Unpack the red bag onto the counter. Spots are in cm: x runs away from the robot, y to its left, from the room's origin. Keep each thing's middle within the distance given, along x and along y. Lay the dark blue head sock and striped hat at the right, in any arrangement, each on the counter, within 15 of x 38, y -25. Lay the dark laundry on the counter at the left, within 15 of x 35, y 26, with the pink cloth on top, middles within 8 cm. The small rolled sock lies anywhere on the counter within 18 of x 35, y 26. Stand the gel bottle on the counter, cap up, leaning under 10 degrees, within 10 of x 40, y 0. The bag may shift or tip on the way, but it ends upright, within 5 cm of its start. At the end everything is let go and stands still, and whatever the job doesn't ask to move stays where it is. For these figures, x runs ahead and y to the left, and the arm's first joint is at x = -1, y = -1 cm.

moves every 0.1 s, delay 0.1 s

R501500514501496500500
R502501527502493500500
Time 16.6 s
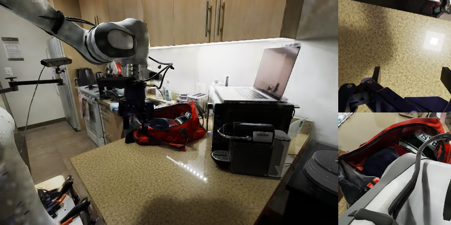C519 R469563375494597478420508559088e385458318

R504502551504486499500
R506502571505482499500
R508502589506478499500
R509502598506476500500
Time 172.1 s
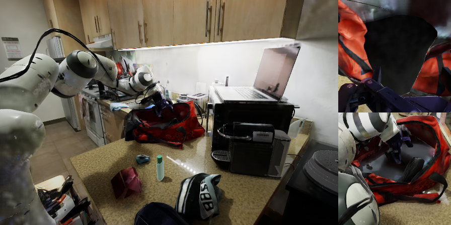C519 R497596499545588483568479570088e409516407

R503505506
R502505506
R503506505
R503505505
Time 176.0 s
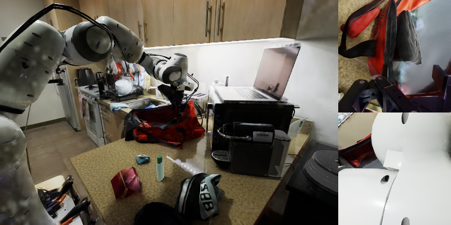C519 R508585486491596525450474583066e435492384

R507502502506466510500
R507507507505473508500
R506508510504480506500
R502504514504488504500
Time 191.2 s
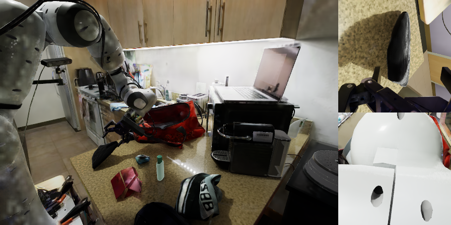C519 R417609441432570479433429479088e428478375

R499497497
R500497497
R500497497
R504502498
R508506500
R512512501
R516518503
R518524504
R519528504
R519530504
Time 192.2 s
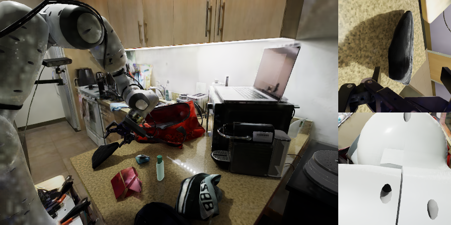C519 R419611441431570480433428479088e430480376

R519531503
R519530503
R519530503500498498500
R521525504500498497500
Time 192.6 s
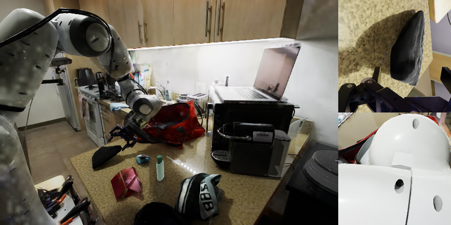C519 R422616442430569480434427479088e433485379

R524520505500498497500
R526515505500498497500
R527511505500498497500
R525509504499498498500
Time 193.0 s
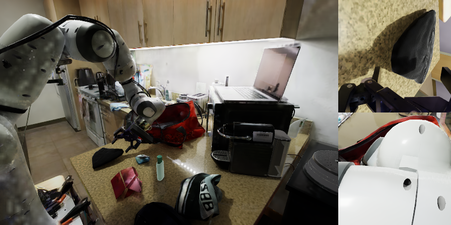C519 R427620444431569481434428479088e435489381

R523508502498497498500
R517508500498497499500
R512510498498497498500
R508510497498497498500
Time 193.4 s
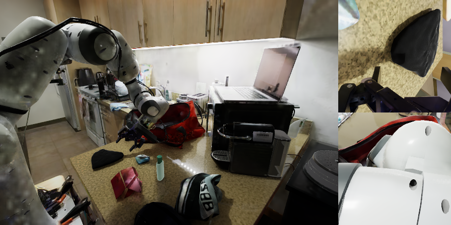C519 R431620446431570481434428479088e437490381

R507510496498497498500
R506510496498497498500
R506509496498497498500
R505508497
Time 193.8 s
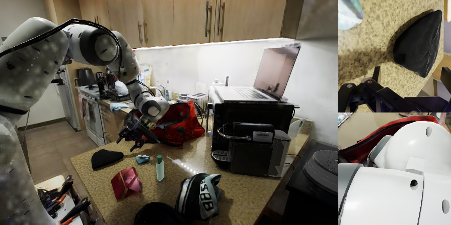C519 R432620446431570480433429478088e437491382

R504506498
R502504499
hold
hold
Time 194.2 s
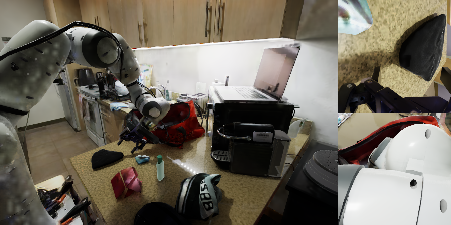C519 R433623445432570478433429478088e438493383

R499498500
R500498500
R500498499
R500498499
R500498499
R500498499
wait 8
R500488495501500498500
R501477491503498495500
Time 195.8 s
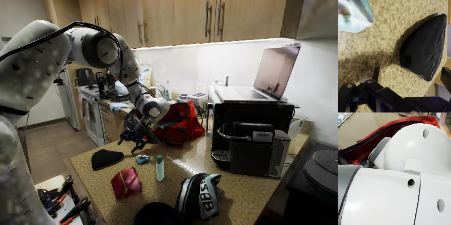C519 R433622446433571478433429478088e437492383

R502460483504496491500
R502446475506494487500
R503442462508493483500
R504443451510492481500
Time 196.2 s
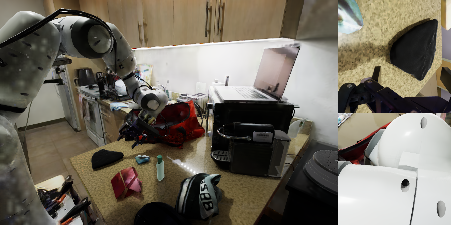C519 R436612443438575477429434474088e432484377

R507458434512490478500
R510473421514488476500
R513487412514488476500
R514495408514488477500
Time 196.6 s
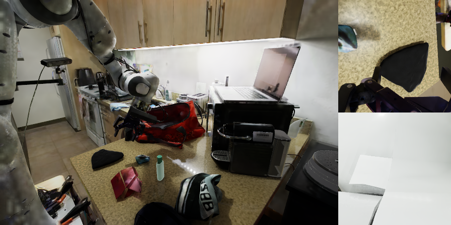C519 R440599428457588480421453461088e419466360

R514498410513488478500
R515498413513488478500
R513496425512490480500
R511495436511491482500
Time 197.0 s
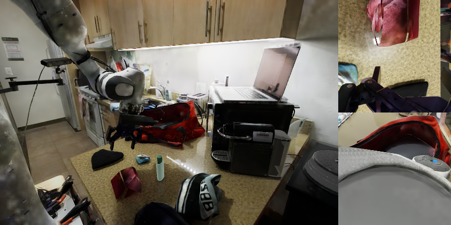C519 R446599402479597486418475448088e404457341

R508494454509493486500
R507494468508494489500
R505495482506495493500
R505496492504496495500
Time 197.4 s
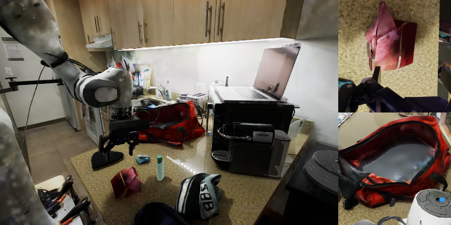C519 R448598388491599492419488443088e393456327

R505497497503497497500
R505498500503498497500
R505498500503498497500
R505498500503498497500
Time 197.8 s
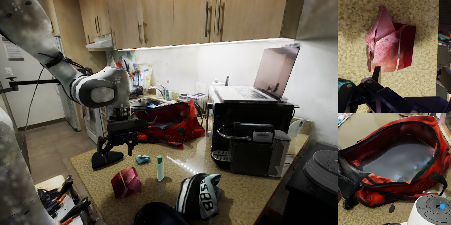C519 R448598387492599493419490442088e391456325

R504498499502498498500
R502498498
R501498498
hold
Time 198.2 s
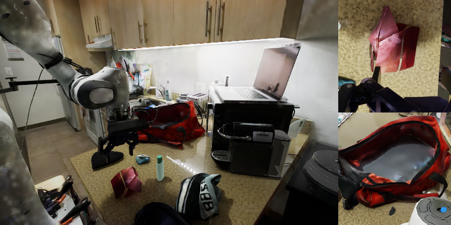C519 R449597387494600495420492440088e390456325

hold
hold
hold
hold
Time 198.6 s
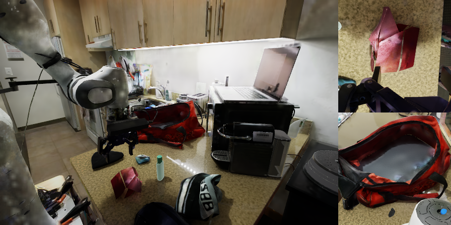C519 R449597386495600495420493440088e389456324

hold
R509509506500504499500
R517517511501508499500
R517536511500508499500
R513554509499507501500
R507564507497504502500
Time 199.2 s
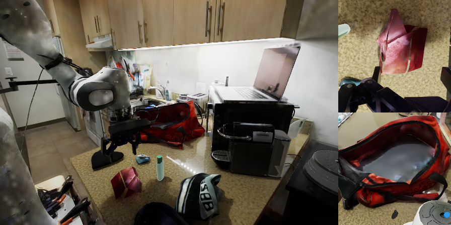C519 R453599388498600499418498443088e392456327

R502567505497503503500
R500558505497503504500
R500547505497503503500
R502537507497503503500
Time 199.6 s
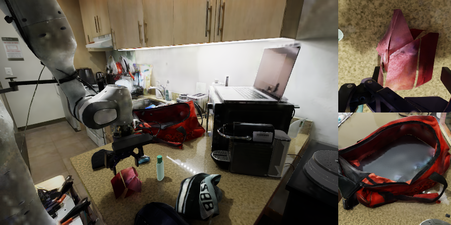C519 R453614388498600499417498444088e405457339

R504530508498502502500
R504529508498502502500
R503529507498502502500
R502530506498503502500
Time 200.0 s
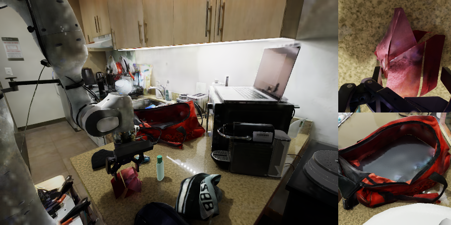C519 R453620388498600498417497444088e412459345

R502530505498503502500
R502526505498503502500
R502521505498503502500
R501517506498502502460
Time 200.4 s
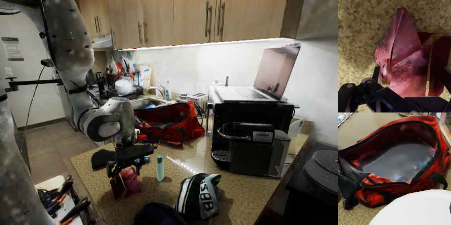C519 R453624388498600498417497444088e416461349

R501514506498502502460
R501513506498502502460
R500513505498502502460
R497513502498502503460e512507512
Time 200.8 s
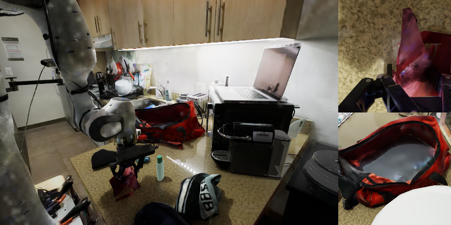C519 R455623390499600499417499444052e417461349

R500500500500500500500
R500500500500500500507
R501499501500500500526
R500499500500500500529
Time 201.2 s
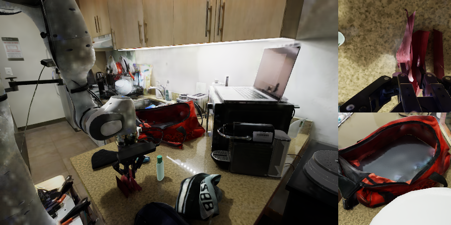C519 R456622391500600500417500444025e416461348

R495510497498501503469
R490522495495501505460
R490518495495501505460
R490513496495501505469
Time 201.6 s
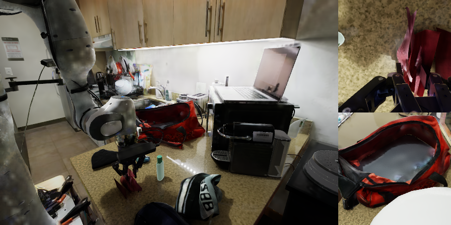C519 R456623390500600500417500444025e416461349

R491507497496501504480
R491502497496501504480
R491497497496501504480
R492493497496501504490
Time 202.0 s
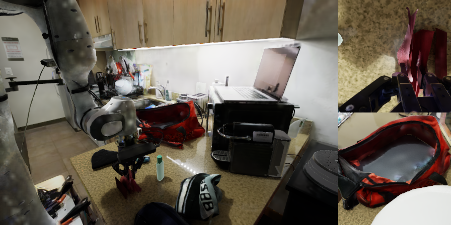C519 R456623390499600499417499444020e416461349

R492485497497501503490
R493478498498501503490
R493462500
R493448500
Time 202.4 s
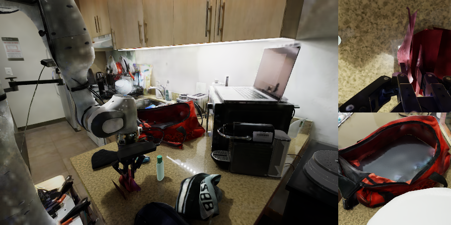C519 R456620389497600497417496445020e413460346

R490433504
R487423507
R483422510
R480425513
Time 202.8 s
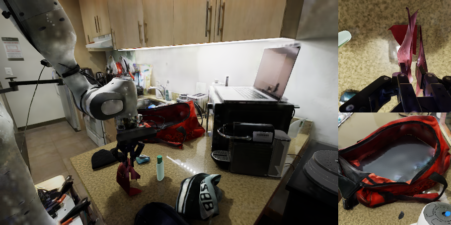C519 R456604390497600495417495445019e401457334

R480442512
R481458511
R484477509500502502490
R486489507500502503490
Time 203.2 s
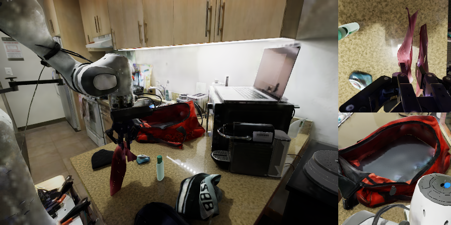C519 R454587391499600496417497444019e387457321

R488496507499502503490
R488498506499502504490
R488498507499502504490
R489498507500502504490
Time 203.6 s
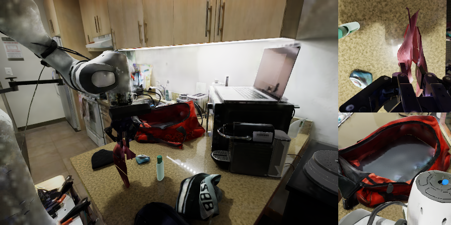C519 R453586391499600496417497444019e385457320

R491498507500502503490
R495498505
R498499503
hold
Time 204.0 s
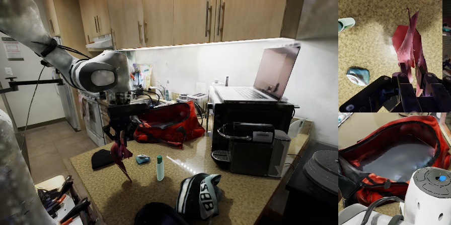C519 R451585393496600496416495446019e385457320

hold
hold
hold
hold
